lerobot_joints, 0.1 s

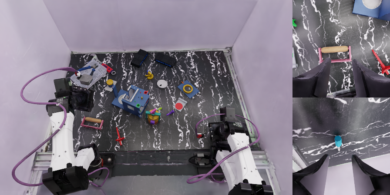R joints -6 38 24 -61 3 -98, 129 -363 58, 26 -9 -96, 97 4 26, 39. L joints 13 55 59 -58 17 22, 228 316 204, 61 -17 -77, -27 -96 0, 35. Camera -178 29 962, 50 1 -87, -1 -100 -1
{"right_j1.pos": -5.9, "right_j2.pos": 37.5, "right_j3.pos": 24.4, "right_j4.pos": -61.2, "right_j5.pos": 3.2, "right_j6.pos": -97.8, "right_grip.pos": 45, "left_j1.pos": 12.9, "left_j2.pos": 55.0, "left_j3.pos": 59.0, "left_j4.pos": -57.7, "left_j5.pos": 17.4, "left_j6.pos": 22.3, "left_grip.pos": 40}

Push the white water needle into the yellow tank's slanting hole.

{"right_j1.pos": -4.7, "right_j2.pos": 40.2, "right_j3.pos": 22.5, "right_j4.pos": -58.2, "right_j5.pos": 4.4, "right_j6.pos": -97.2, "right_grip.pos": 46, "left_j1.pos": 12.9, "left_j2.pos": 55.0, "left_j3.pos": 59.0, "left_j4.pos": -57.7, "left_j5.pos": 17.4, "left_j6.pos": 22.3, "left_grip.pos": 40}
